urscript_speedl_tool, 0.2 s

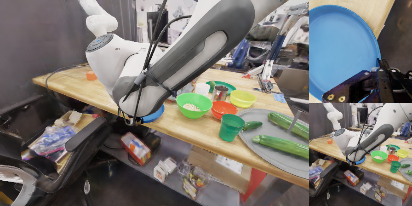R -53 365 432, 20 92 33, -10 36 -93, 3. Camera 390, 1 54 84, 100 -1 0

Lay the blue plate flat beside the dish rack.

speedl(in_tool([0.000, 0.000, 0.002, 0.00, 0.00, 0.00]), a=5)
rq_move(255)
